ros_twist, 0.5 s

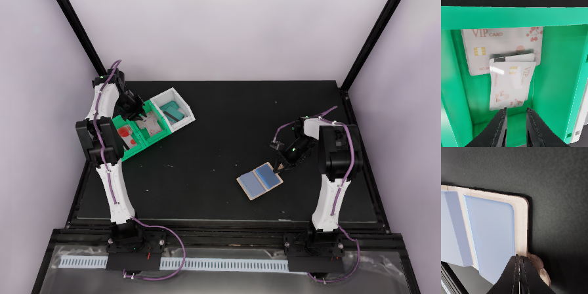R 282 -204 14, -30 52 -80, 40 -69 -60, 0. L 488 348 91, 19 -26 -95, 55 -77 32, 14. Camera -171 -12 956, 51 3 -86, 2 -100 -2

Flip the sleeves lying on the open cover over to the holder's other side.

right_twist: {linear: {x: 0.000, y: 0.000, z: 0.000}, angular: {x: 0.00, y: 0.00, z: 0.00}}
right_gripper: {position: 0.000}
left_twist: {linear: {x: -0.055, y: -0.085, z: 0.055}, angular: {x: -0.01, y: -0.02, z: 0.05}}
left_gripper: {position: 0.016}
